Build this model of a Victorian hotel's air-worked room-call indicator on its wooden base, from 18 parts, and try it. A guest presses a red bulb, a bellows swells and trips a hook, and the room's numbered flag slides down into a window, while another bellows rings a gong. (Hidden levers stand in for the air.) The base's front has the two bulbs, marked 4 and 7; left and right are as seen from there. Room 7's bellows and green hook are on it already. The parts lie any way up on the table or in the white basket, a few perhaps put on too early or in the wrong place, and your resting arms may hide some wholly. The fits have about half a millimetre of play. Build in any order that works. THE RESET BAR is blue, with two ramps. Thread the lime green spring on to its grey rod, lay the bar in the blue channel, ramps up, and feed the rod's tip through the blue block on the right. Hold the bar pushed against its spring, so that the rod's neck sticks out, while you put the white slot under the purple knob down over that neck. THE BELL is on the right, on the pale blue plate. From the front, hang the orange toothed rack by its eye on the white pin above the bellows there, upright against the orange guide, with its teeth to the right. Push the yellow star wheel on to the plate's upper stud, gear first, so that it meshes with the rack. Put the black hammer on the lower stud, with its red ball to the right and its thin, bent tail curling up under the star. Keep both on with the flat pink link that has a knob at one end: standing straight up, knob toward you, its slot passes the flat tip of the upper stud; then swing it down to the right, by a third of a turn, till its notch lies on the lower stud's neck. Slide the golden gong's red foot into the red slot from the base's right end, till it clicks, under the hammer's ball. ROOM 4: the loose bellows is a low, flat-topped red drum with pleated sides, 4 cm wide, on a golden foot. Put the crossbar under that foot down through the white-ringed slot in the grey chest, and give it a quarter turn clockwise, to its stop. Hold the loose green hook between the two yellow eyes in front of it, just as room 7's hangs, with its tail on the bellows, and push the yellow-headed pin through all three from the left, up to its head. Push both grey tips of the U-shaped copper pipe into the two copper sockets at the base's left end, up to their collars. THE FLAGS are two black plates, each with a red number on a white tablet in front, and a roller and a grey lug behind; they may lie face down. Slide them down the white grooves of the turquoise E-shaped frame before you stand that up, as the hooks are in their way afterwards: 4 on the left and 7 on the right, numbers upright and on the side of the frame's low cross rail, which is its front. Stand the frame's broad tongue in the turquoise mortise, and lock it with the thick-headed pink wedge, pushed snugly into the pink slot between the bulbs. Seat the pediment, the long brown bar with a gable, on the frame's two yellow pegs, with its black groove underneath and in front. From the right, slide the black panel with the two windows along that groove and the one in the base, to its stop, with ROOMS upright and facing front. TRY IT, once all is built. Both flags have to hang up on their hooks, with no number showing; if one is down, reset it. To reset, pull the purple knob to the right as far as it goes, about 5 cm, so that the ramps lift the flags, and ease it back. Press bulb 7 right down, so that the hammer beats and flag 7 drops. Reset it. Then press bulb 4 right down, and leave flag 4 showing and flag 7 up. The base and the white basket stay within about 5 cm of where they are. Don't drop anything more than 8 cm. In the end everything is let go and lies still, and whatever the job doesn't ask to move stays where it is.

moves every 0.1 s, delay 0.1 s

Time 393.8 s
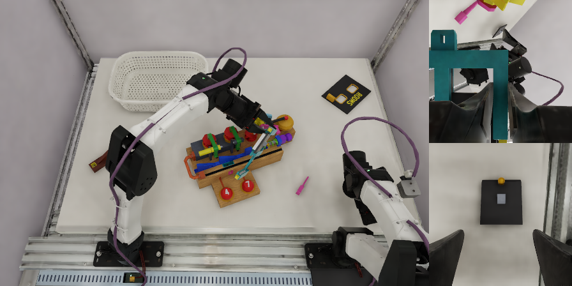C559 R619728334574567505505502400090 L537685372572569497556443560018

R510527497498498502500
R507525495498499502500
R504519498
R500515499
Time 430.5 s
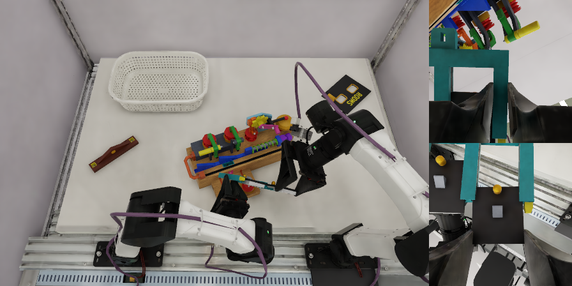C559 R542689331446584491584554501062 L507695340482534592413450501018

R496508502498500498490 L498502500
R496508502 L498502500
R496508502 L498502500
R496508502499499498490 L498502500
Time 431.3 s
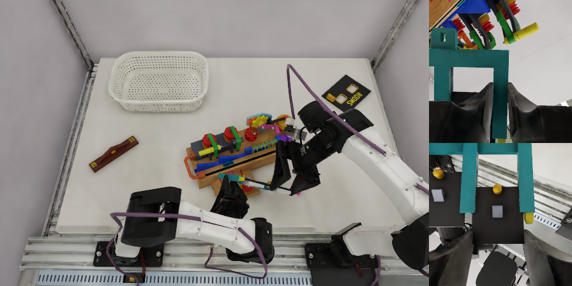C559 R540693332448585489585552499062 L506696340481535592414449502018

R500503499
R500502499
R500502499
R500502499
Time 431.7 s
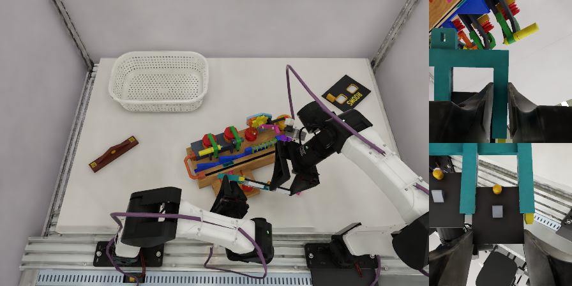C559 R540693332448585489585552499062 L506696340481535592414449501018

R501501499
hold
R501500498
R501500498
R501500498
R501500498
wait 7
R501500499500499499520
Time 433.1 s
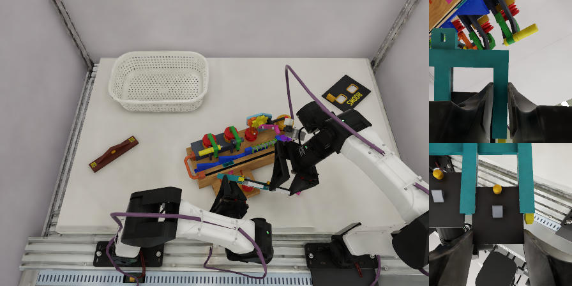C559 R539693332448585489585552499062 L506696340481535592414449501018

R500500499500499500520
R500500500500500500517
R498498502
R497498503
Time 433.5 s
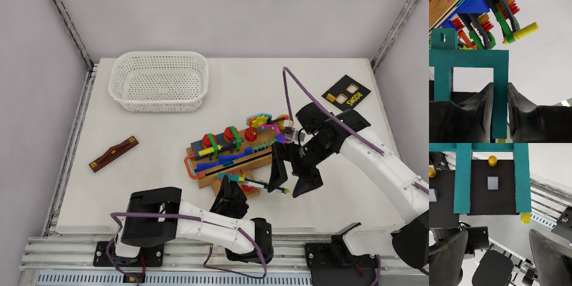C559 R540694331450586488586550502080 L506696340481534592414449502018

R497498503
R497498502
R497498502
R497498502
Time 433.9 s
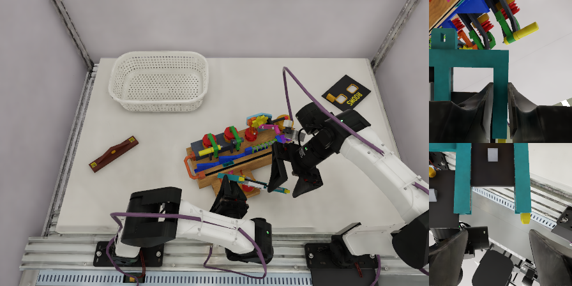C559 R540694331450586488586550501080 L506696340481534592414449502018

R501495501499501501500
R505491499
R510484497498499501500
R515476496
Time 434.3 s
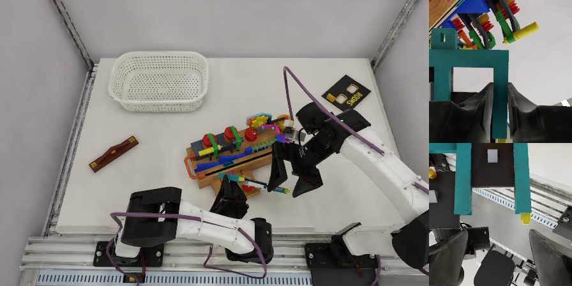C559 R541694331451586487587550499080 L506696340481534592414449502018

R515466504503495503500
R514461511508492505500
R505468514515482508495 L500502501499499497490
R497477513520473510495 L499502502498498496490
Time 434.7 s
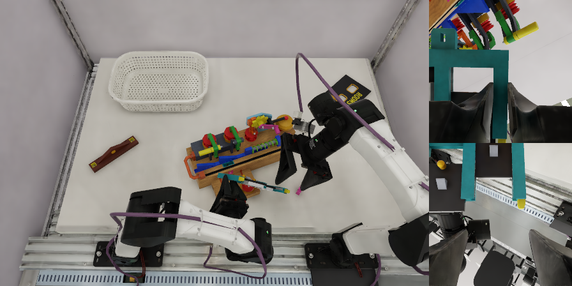C559 R545685336448585492585552504079 L506696340481534592414449502018

R489483511524464512486 L495504505497496491490
R484485514528460513490 L492505507496493486490
R480484517531458514485 L488509511493490479490
R479483519534457516491 L486513513490488474490
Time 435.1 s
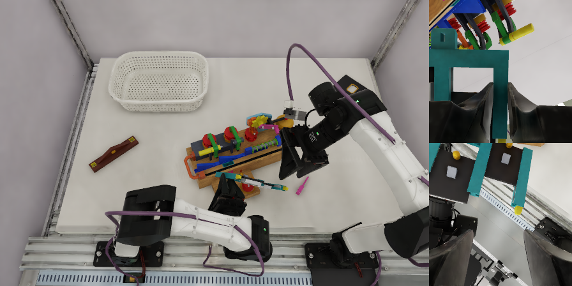C559 R543682339444582492574554541064 L503694342480537591412453499018

R479481522535457516486 L482517513486487469490
R478480523536457517491 L481519512483487467490
R478478523538458516490 L482518510481491467490
R478477523538458517500 L486517507480494467490
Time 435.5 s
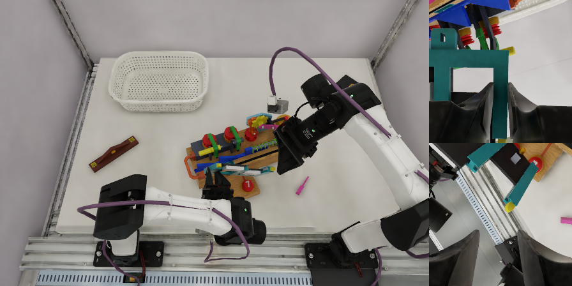C559 R538679344437578493545544578048 L492696346479554582403476490018

R478475523539459517500 L493513505484498467490
R478473524539460517500 L502510504488500466490
R477475524537464515500 L512508503493502468490
R476477523535469514500 L519506503496502471490
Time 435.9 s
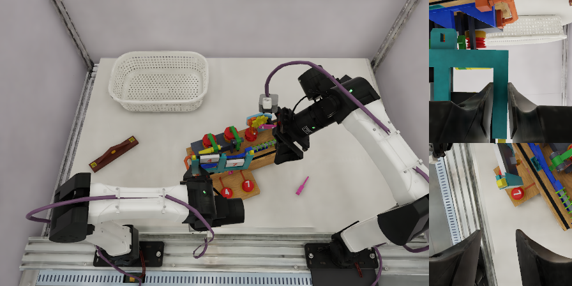C559 R534675350431572494511519598046 L483696348492568573401501488018

R474485514526476512500 L523505503498502477490
R474493506518482509500 L524504504499501481490
R479495502511488507500 L523504504500501486490
R486496501507492505500 L522503504500501488490
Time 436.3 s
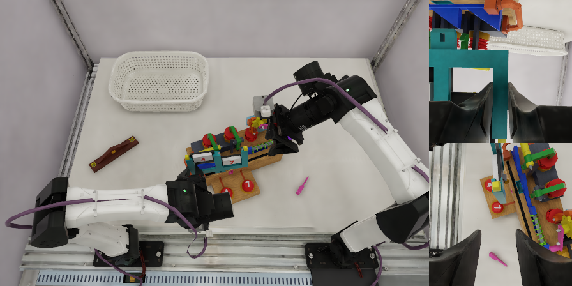C559 R528673353427569495492499600046 L483697348500570571402513488018

R492497501504495504500 L521502503500501489490
R494496501503496504500 L520501503500501490490
R494497500502496504500 L519501503500501490490
R494497499502496503500 L518501503501500491490
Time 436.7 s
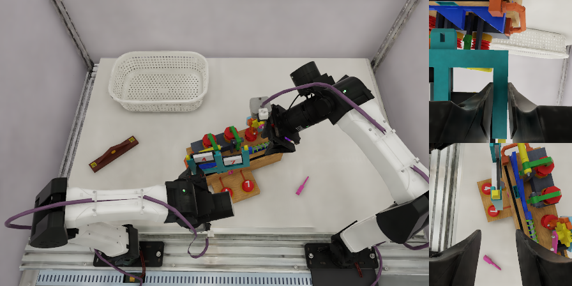C559 R528673354427568495491497600046 L485697348502571571402515489018

R495498499501497503500 L516501503501500492490
R497498498501498502500 L513500503501500493490
R498499499 L510501502501500495490
L507501501501500497490
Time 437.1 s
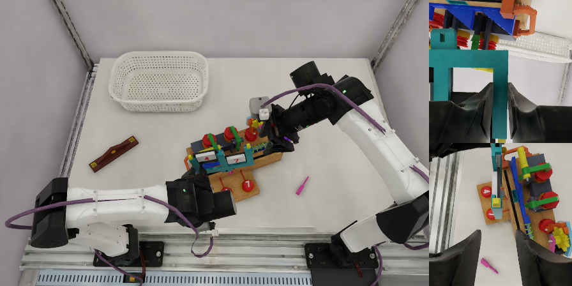C559 R527673354425566494488496599046 L488698348507570571403521489018

L504500501
L502500500
hold
hold
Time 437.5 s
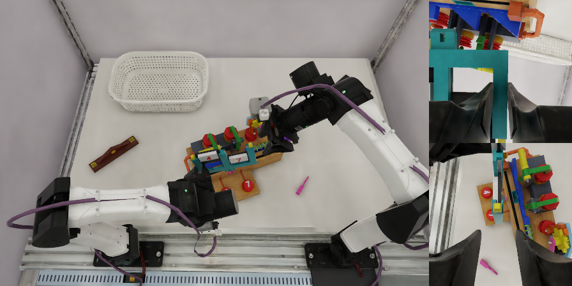C559 R526673354425566494488495599046 L489698348508570571403522489018

hold
R493504501
R486508504502502500500
R482513502
R484514502501503499500
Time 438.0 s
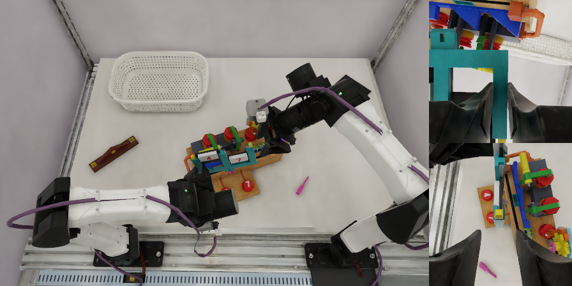C559 R523675353425565492485495599046 L489698348508570571403522489018

R488512504501504499500
R491509505502504499500
R495506505502504499500
R498504505502504498500
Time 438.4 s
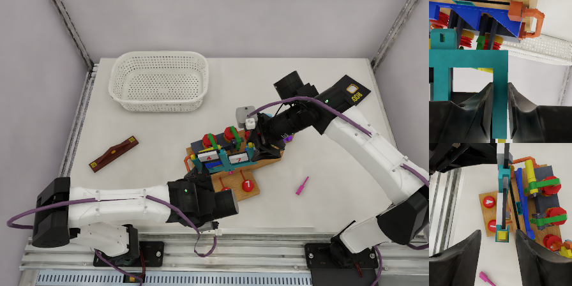C559 R518679352425565490484496599046 L489698348508570571403522489018

R501500506502504498500
R503500505502504498500
R503500505501504498500
R503500505501504498500
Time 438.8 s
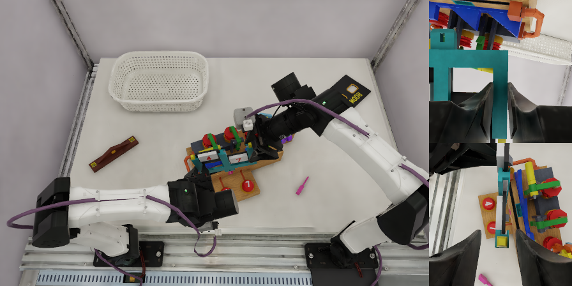C559 R518679352425565491485496599046 L489698348508570571403522489018

R503500504501504498500
R503499503501503499500
R502499502501502499495
R501498500501500500495
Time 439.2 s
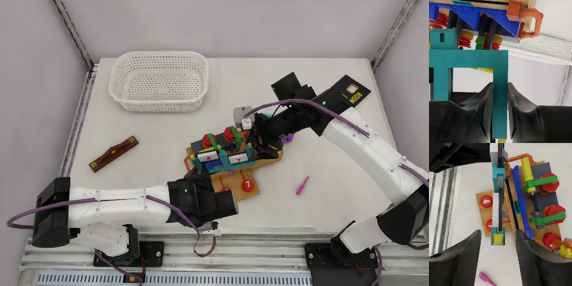C559 R519680353426567494488496599044 L489698348507570571403522489018

R501498500
R500498499
R500498499
hold
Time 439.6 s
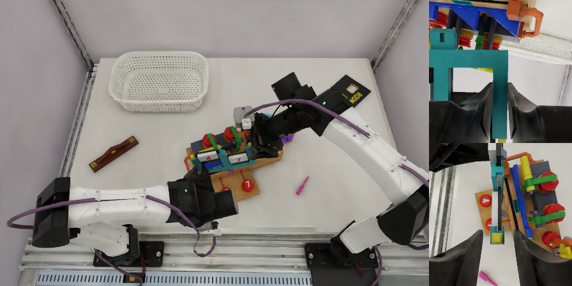C559 R519680353426567494488495599041 L489698348507570571403521489018

R500499499500499500460
R500500500500500500460
R500500500500500500473
R500500499500500500487
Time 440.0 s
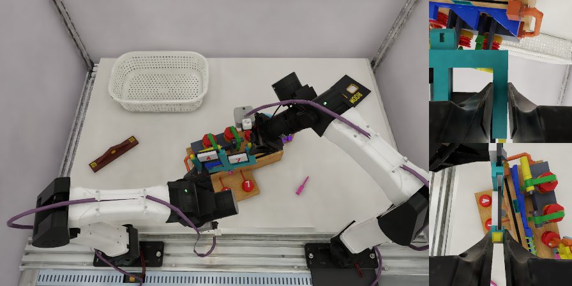C559 R519680353426567495488495599014 L489698348507570571403521489018

R500500499499500500487
R500500500500500500487
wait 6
L500500500500500500520
L500499500500500500520
L500500500500500500518
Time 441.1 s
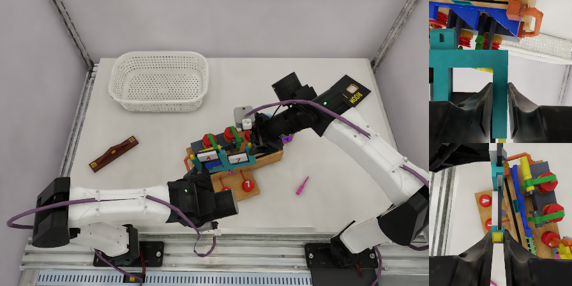C559 R519680353426567495488495599014 L488698348507569572403521489035

hold
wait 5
L501502498
L502503496499500499500
L503505494
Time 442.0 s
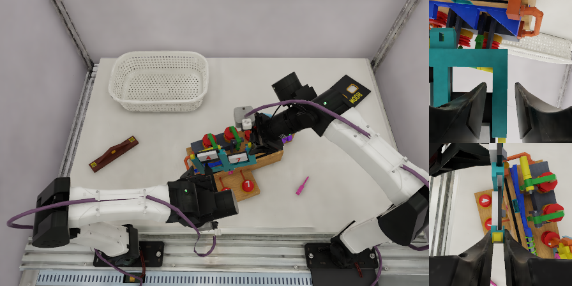C559 R519680353426567495488495599014 L488698348507569572403522488037

L503507492
L503512488500499499500
L503516486500498499500
R501501499499497501490 L502525479499497499500
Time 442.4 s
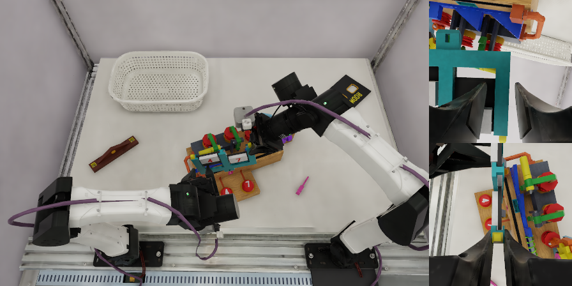C559 R519680353426567495488495599014 L490699346509569572404524488037

R501502499500495501490 L503531473498496500500
R503507503499490503490 L484526472496491505500
R503511506498486504490 L465518474494487511500
R507520514495483507490 L447494489489478503500
